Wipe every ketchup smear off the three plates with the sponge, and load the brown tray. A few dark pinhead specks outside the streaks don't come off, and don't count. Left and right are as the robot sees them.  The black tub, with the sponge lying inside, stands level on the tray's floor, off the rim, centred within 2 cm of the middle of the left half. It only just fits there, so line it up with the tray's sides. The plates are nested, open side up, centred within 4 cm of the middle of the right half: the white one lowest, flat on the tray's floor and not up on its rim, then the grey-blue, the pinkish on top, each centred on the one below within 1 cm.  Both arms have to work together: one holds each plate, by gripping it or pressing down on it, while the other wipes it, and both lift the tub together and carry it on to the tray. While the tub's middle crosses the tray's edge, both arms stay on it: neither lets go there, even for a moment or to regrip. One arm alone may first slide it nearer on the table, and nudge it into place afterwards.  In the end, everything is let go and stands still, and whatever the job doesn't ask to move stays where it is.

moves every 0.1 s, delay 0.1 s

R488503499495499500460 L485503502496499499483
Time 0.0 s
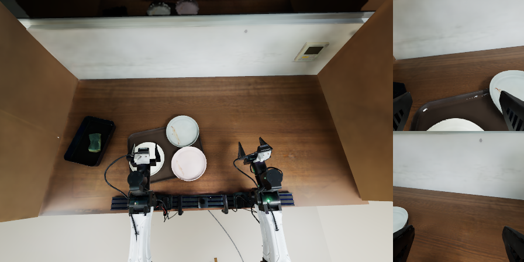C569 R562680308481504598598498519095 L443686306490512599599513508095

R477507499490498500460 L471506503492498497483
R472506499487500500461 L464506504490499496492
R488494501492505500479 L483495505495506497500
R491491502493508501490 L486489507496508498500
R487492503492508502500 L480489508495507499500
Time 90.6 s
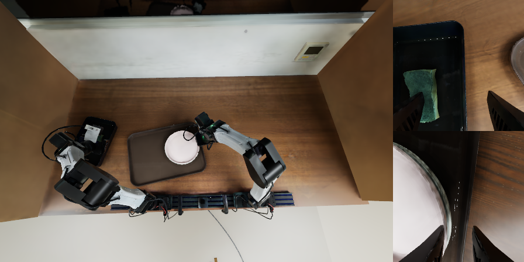C569 R508722318475596507593522528030 L380707318502582558596514477069

R496498500 L499512501500501500466
R491496499 L499525501500501500466
R491484498 L501532500499501499485
R491475499 L504536498497501496500
R489469501 L504534498497501496500
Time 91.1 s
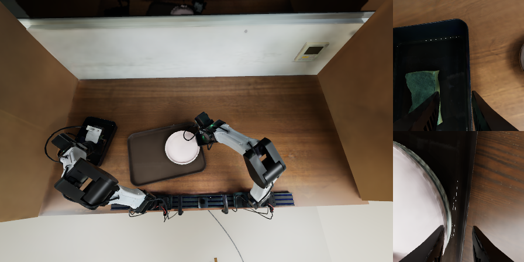C569 R509721317477597506594521527030 L379711318499580560596518478036

R486468504503500502500 L503527498497501497500
R486472503502500503500 L503523498497501497500
R487478502 L503520498498501497500
R488481501 L502519498498501497500
R488481501 L503519498497501497500
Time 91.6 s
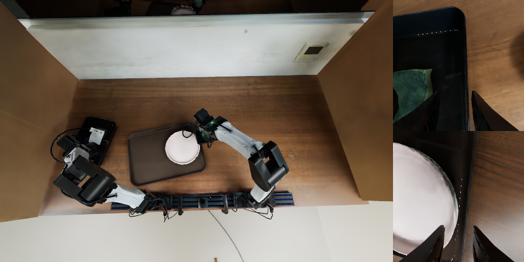C569 R509713318478597507594520527030 L379717319500581559596517477036

R488481501 L503518498498501497500
R487480501501500503500 L503518498498501497500
R487481501501500503500 L503518497498501497500
R488484501501500503500 L503517497498501497500
R488487500501499503500 L503515497498501497500
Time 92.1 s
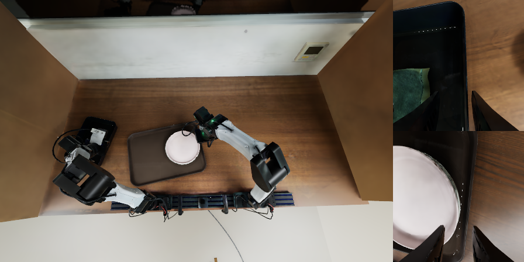C569 R508709318477597508594520527030 L379719319500581559596517477036

R489489499 L503514498498501497500
R489489500 L503513498498501497500
R488489500 L503513498498501497500
R488489500 L502513498498501497500
R490492500 L502510498
R495496499 L501505499
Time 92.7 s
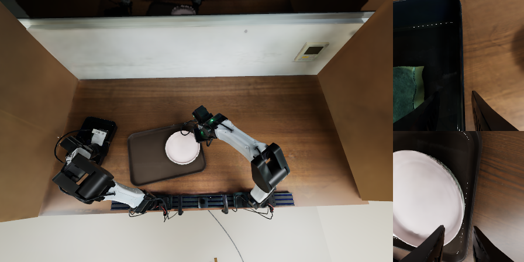C569 R507707318476597509594520528030 L380721318501582558596514477036

R497499498
R498499499
hold
hold
R499500499500500500506 L499499500500500500464
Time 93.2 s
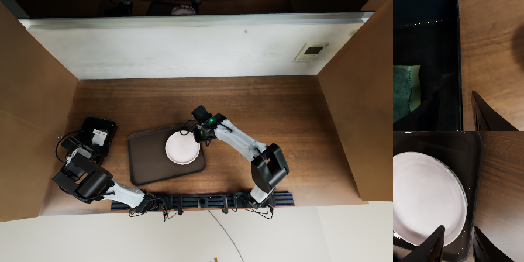C569 R506706318476597509594521528030 L380722318502582558596514476036

R499500499500500500506 L499499500500500500464
L499499500500500500489
hold
hold
hold
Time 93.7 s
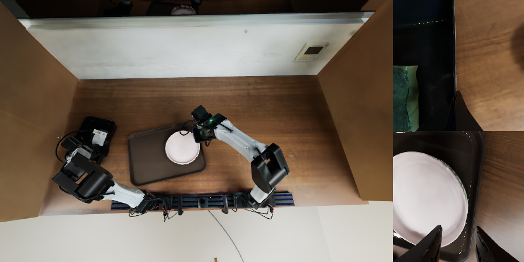C569 R506706318476597509594521528036 L380722318502582558596514476003

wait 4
L504498515
L510498529
L514498538
L516498542
L514498542
L513498541500496500497
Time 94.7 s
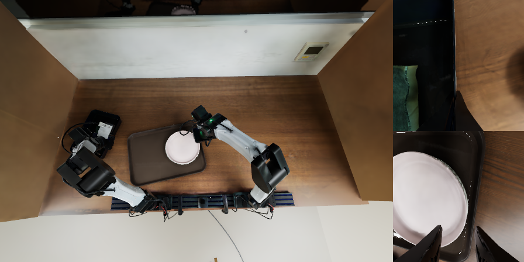C569 R506706318476597509594521528036 L386722331505582557595514473003

L514498542500496500497
L514498542500495500497
L515498541500495500497
L516498541500494500497
L517498541501493500497
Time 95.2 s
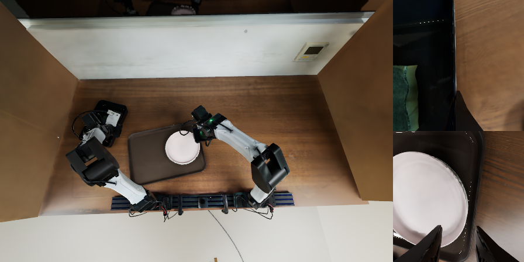C569 R506706318476597509594521528036 L394722347504582557595513474003

L518498540501493501497
L520498539501493500497
L521497539501492500497
L521497538501492500497
R499501507504502501500 L524497537501491500497
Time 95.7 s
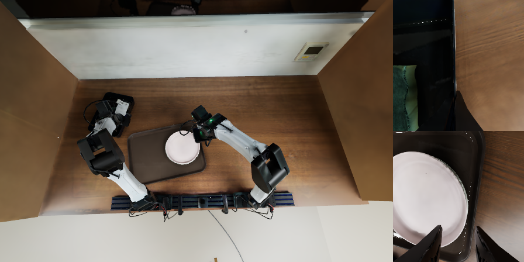C569 R506706318476597509594521528036 L403723362501582557596514478003

R498500514509503502500 L526497536501491500497
R498501518512504502500 L527496534501490500497
R503506516512505500500 L530496532501490500497
R505510515512506498500 L531496529501489500497
R507511515511506497500 L532496527501488500497
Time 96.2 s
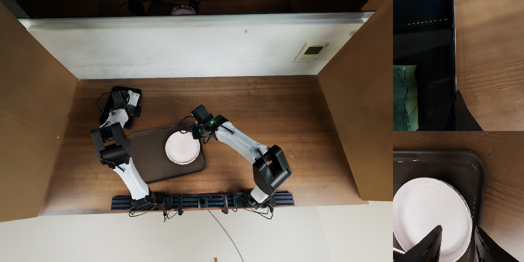C569 R502704325470592524593523528036 L414723374497582557598514484003

R507510516511507498500 L533496525501488500497
R507508517512507498500 L535496523501487500497
R507508516512507498500 L535496521501487500497
R507509516512507498500 L536496518501487500497
R507509517513507498500 L537496516501487500497
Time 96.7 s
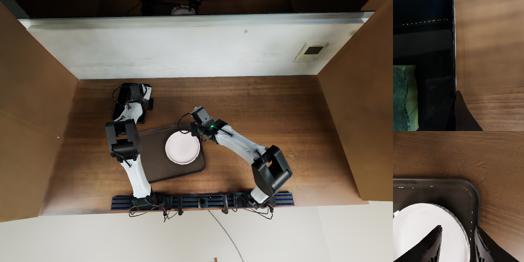C569 R501704334469585543594521526036 L430722383492582556599514493003

R508510516512507497500 L537497514501487500497
R508511516512507497500 L538497512502487501497
R508512516512507497500 L539497510502487501497
R509515515510507497500 L537497509502487500497
R510519509506506495500 L525496507502489500497
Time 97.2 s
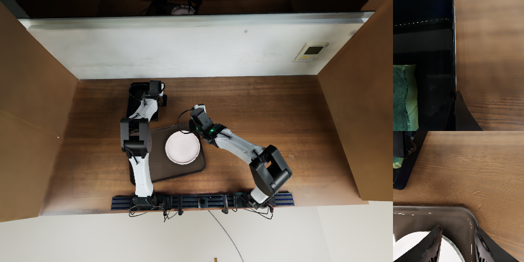C569 R499702342469572562595521524036 L447722387486583554599514503003

R510522507504505494500 L519497505502490500497
R509525506503505494500 L516497504502491501497
R508526505502504494500 L516497503502491501497
R509528504501504494500 L516497503502492501497
R509527503501503494500 L514497503502494501497
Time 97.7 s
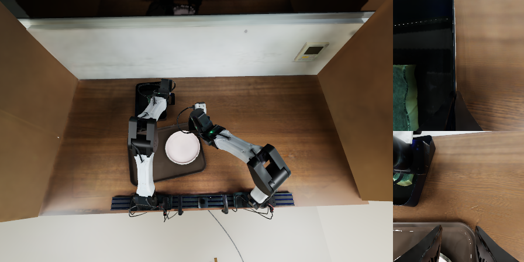C569 R499700347471565571596520521036 L456722388483583553598514511003

R509527502500503494500 L511497503502494501497
R509527500499503494500 L510497503502495501497
R508527500500502494500 L510497503502495501497
R508527501500502494500 L511497503502495501497
R508528500499502494500 L511497503502496501497
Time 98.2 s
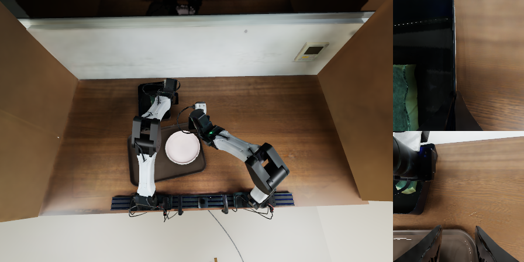C569 R499700349472560574596521520036 L460722388480583552598514514003

R508528499498502493500 L508497502502496501497
R508527497497501493500 L505497502502497501497
R508526497497501493500 L503497502502497501497
R508526497497501494500 L502497502502497501497
R508526497497501494500 L502497502502498501497
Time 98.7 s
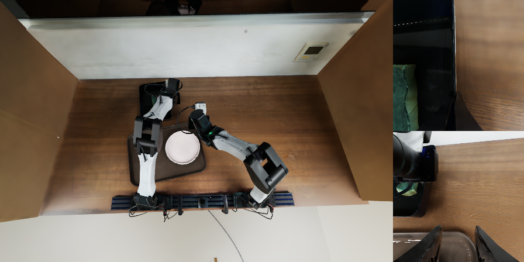C569 R499701350473560575596520519036 L462723388480583552598514516003

R507522497498501495500 L502497502502498501497
R504512499499500496500 L501497502
R502503500 L501497502
L499497502
L499496502
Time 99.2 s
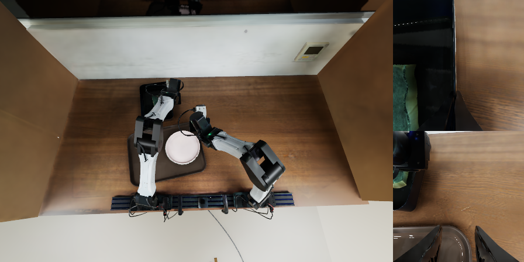C569 R501707349477563574597515518036 L463723388479583552598514517003

L498496502
L498496502
L499497502
L499496502501499500533
L499497502501499500533
L499499501500500500520
L500503497
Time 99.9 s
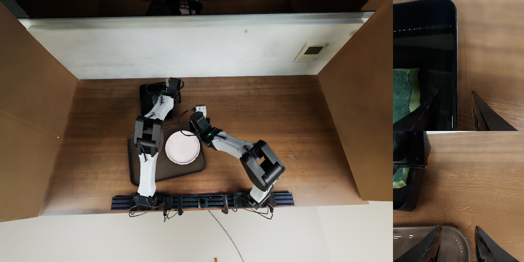C569 R501707349477563574597515518036 L462721389477581554597515519035

L501503497
L501504497
L500503498
L500503497
L501503498
L501503498
L500488497
L499473497
L500456501
L501454509506501499500
R488499509 L488456507506500496500
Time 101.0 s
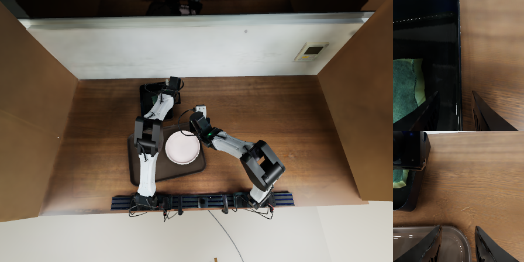C569 R501707349477563574597515518036 L462718387477584548597516517035

R476498518 L475460502504500494500
R465496527 L466461499503501492500
R461492529502501502500 L455465498503500491500
R462491530502501503500 L453473494502501490500
R463491530502502503500 L456484490500502490500
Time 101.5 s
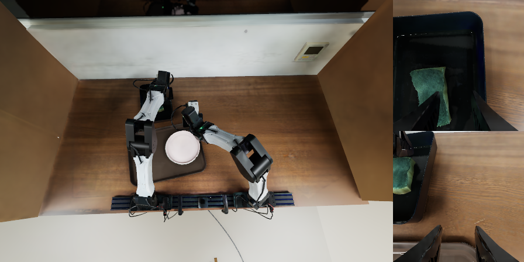C569 R491708356477565573597513520036 L452710387483585549598509519035

R476492521502502503500 L473490491499503493500
R475493521502502502500 L474491491499503493500
R472493523501502502500 L470489490499503492500
R467492527502502502500 L466487490500503491500
R475494520502502502500 L469485493501502493500
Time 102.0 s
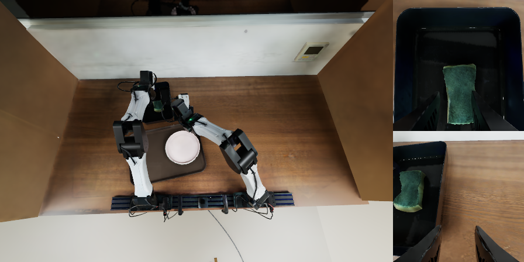C569 R479707365476565573597513519036 L438711384492589545598499519035

R479494517502502502500 L474484495502502494500
R481494516502502502500 L481483497503503494500
R481494516502502503500 L483481499503503495500
R484495514501502502500 L481481500503502496500
R487496511 L482481502504502497500
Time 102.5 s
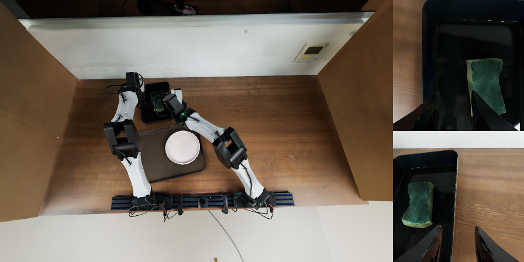C569 R471707372476564573597514519036 L428711381499591542598492520035

R489495510502502502500 L485484502504502497500
R490496509502501502500 L488488501503502497500
R490497508 L488488501503502498500
R490497508 L487489502502501498500
R490497508 L486490501
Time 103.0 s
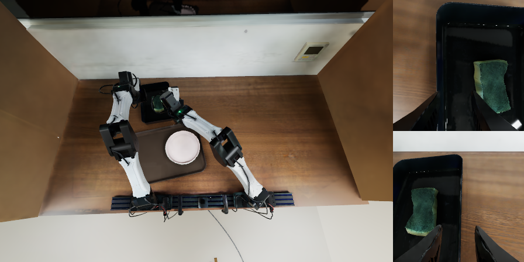C569 R468707375476564573597514519036 L424709380502590543598489519035

R493497506 L488492503502501498500
R495497504 L492497501
R497497503 L494499501
R497498503 L495500501
R497498502 L495500501
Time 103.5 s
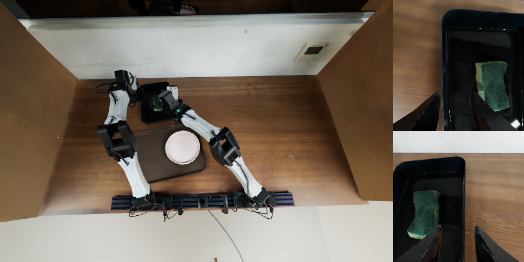C569 R466706376476563574597514519036 L423707380503590544598487518035

R497499502 L494500501
R498499502 L495500501
L497501501
hold
hold
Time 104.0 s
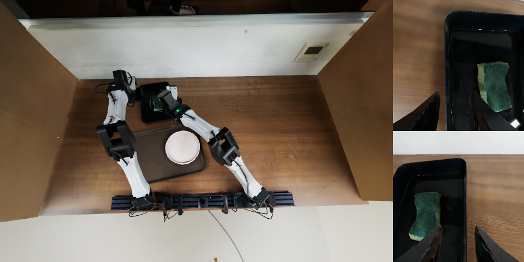C569 R465706376476563574597515519036 L421707381504590544597487518035

hold
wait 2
R498512498 L497512497500499500500
R495521497 L495521495
R496525496499499500500 L495525493499498500500
R499531494498499498500 L497526491
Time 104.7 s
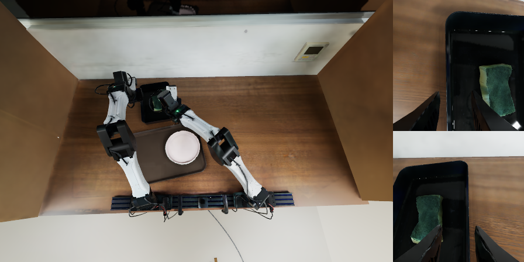C569 R463707377475561575597516519036 L420711381504589545597486518035

R501532495497499498500 L498522494
R502530495497499498500 L499522493
R502527495498499498500 L498520493
R502524495498499498500 L498519493
R502523495498499498500 L499518495
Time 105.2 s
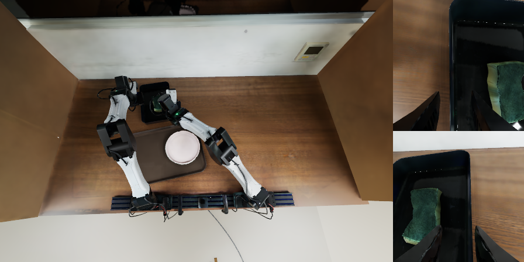C569 R463713377475561575597516519036 L420716380504589546597486519035

R503523495497499498500 L499519495
R503523494497499498500 L500519495
R503523495498499498500 L500519494
R503521495498499498500 L500516494
R503519494497499498500 L500513494
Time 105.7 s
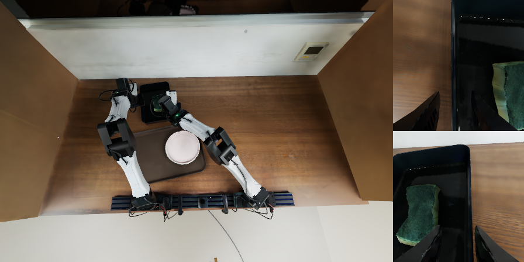C569 R463717377475561575597516519036 L419719380504589546597486519035

R503516494497499498500 L500511495
R503514495498499498500 L500510495
R503514495498499498500 L500510495
R503514495498499498500 L500508495
R502511496 L499504497
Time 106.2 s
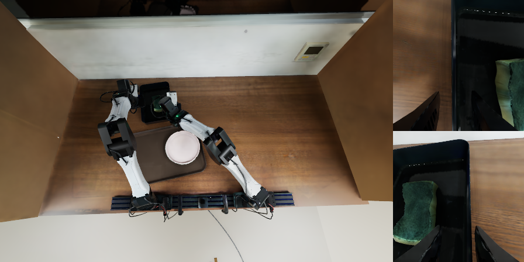C569 R463720376475562575597515519036 L420722379504590544597486519035

R501505497 L499501499
R500502498
hold
R498498500
R498497500
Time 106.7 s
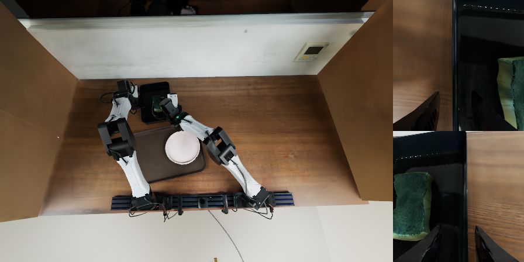C569 R464722375476563574597515519036 L420722379504590544597486519035

R499497500
R499497500
R499497500
R499497500
R499497501
R500498501
R502497501500500500464 L500500500501500500464
R504497502500500500464 L500500500501500500464
R504498501500500500488 L500499499500500500489
R500497499 L505499500
R501497500 L504499500
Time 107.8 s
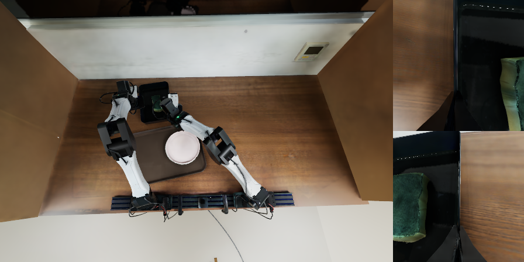C569 R465722376477563574597515517003 L418723379502589545597488519003

R501496500 L504498500
R501482499 L503484500
R501468499 L503470499
R501454499 L501455501
R499442501502498500499 L500443504503500500497
R496444490504498501499 L498443494506500501497
R495448479507498502499 L496445484509500502497
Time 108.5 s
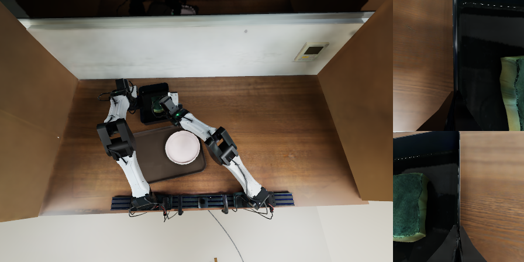C569 R466718373477568570597515517003 L419719375504593538597487521003

R495455474506499502499 L498453479508501502497
R495465468506500502499 L498463474508502502497
R495473464505501502499 L498472471507503502497
R496478461504501501499 L499477468506503501497
R496477460505501501499 L499475468507503501497
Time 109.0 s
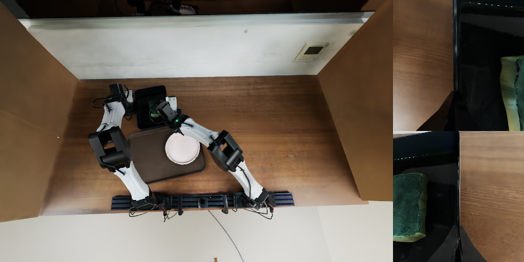C569 R464712361475567570597515520002 L418713362503592539596487524003

R496475460506501501499 L499474468508503501497
R497475462505502501499 L500474470507504501497
R497477461505502501499 L500476470507504501497
R498479461505502501499 L500478470507504501497
R498480462505502501499 L501479470507504501497
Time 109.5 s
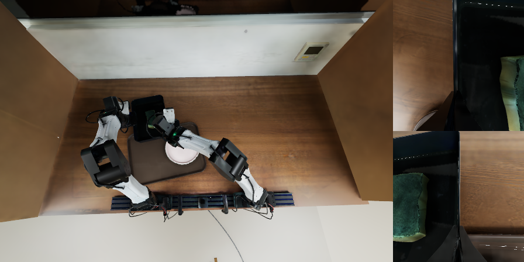C569 R462711342475567570597515521002 L416712342502592538596487524003

R498480461505502501499 L500479470508504501497
R498481460505502501499 L500479469508504501497
R499481462505502501499 L501480471507504501497
R499482462505502501499 L501481472507504501497
R500483460504502501499 L501482470507504501497
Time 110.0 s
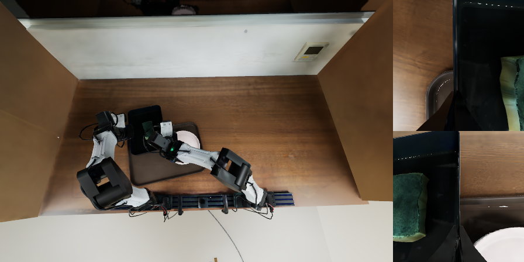C569 R461710326474566570597515521002 L414710327502592539596487525003

R499484460504502501499 L501484469507504501497
R498485459504502501499 L501484468506504501497
R499486458504502501499 L501485468506505501497
R500486460503502501499 L502486470506505501497
R500489460503502501499 L502488469506505500497
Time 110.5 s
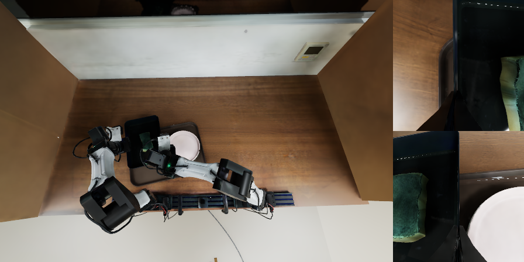C569 R459709309475566571597515521002 L413709310501592540596488525003

R500491459503501501499 L502490469506505500497
R500492464503501501499 L503491474506505501497
R501503477504502501499 L504502488507505500497
R502511490504502501499 L504511499507505500497
R501512496504501501499 L504511505506505500497
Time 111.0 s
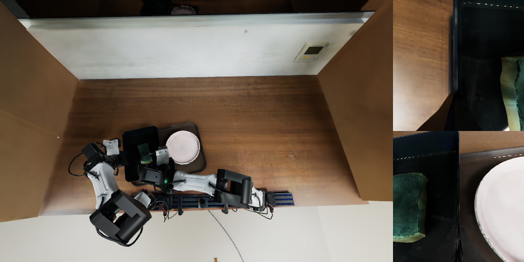C569 R459712295475565571597514521002 L413712296502591540596487525003

R498512498 L501510507505504500497
R497511499 L501510507505504500497
R498511498 L501510507504504500497
R497509498 L501508506504504500497
R497506498 L500504507504504500497
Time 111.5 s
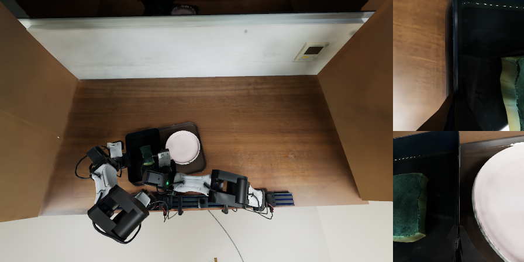C569 R459718295475565572597514521002 L413719296502591541596487524003

R497505499 L500504507504504500497
R497505499 L500503507504503500497
R497506498 L501504506504503500497
R497505498 L501504506504503500497
R497504498 L501503505503503500497
